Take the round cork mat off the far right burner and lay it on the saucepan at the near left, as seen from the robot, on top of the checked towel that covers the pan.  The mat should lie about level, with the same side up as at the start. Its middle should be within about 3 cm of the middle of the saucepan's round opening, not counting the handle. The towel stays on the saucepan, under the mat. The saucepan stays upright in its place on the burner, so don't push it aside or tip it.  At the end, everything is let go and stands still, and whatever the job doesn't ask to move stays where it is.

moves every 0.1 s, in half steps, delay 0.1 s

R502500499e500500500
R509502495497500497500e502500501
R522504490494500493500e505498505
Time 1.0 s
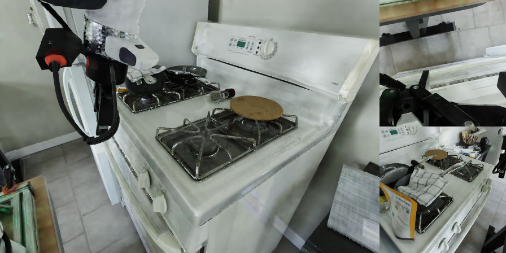C533 R443561340467594500459486590088e377458271

R537506484491498488500e508498506
R556506476486498481500e511496511
R571506472483500476500e514494515
R585504468480500472500e519494518
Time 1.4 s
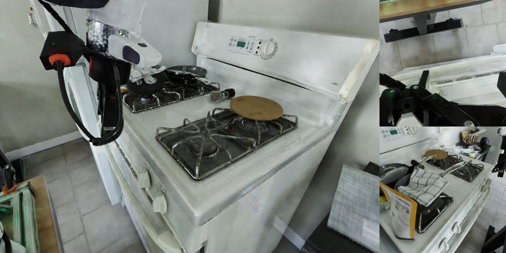C533 R448562337472596496457492590088e377457271

R599502467477498469500e522492521
R611498465476496465500e526492526
R622494467475496461500e528492527
R628488469474494457500e531492529
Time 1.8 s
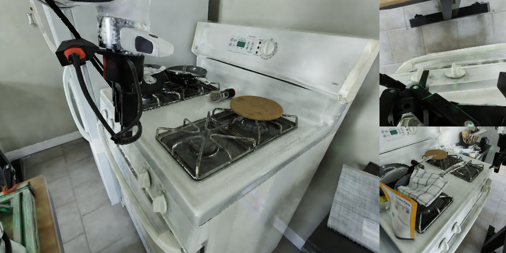C533 R461562332488598484454509589088e380457273

R635482471473492455500e533492530
R641474478475488453500e534492532
R648468486476486451500e536492534
R650462494476482451500e539494537
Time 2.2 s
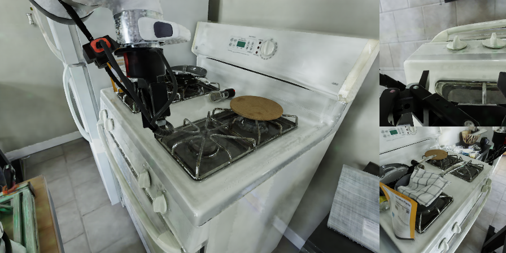C533 R483559327516594470454534582088e385456277

R649456505478480450500e542494538
R646452518478476450500e544496538
R643450531480472450500e544496540
R638448543480468451500e546498539
